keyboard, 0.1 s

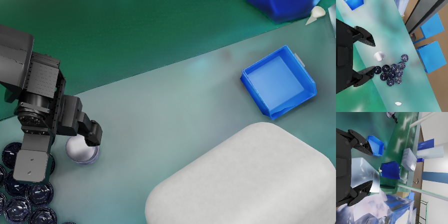R 443 875 269, -51 60 62, 77 -1 64, 92. L -189 908 92, -2 97 -23, -99 1 11, 75. Camera 1091, 0 99 16, 100 0 0

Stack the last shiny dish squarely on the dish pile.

esc
